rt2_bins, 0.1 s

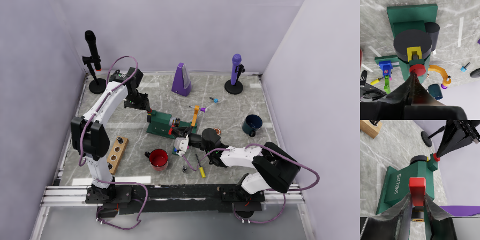R 249 14 174, 36 93 -10, 60 -15 78, 19. L 359 142 180, 12 -13 -98, 95 -26 15, 0. Camera -165 17 978, 51 -4 -86, -2 -100 3

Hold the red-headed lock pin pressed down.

0 128 128 128 127 128 127 255 128 128 128 128 128 128 255
